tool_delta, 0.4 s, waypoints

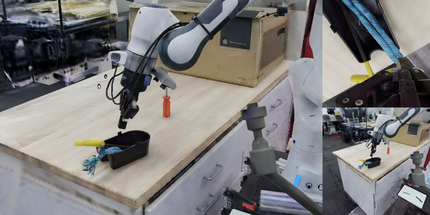R -112 469 993, -28 96 -7, 29 2 -96, 0. Camera 620, 0 39 92, 100 0 0

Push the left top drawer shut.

R578593511542503541499
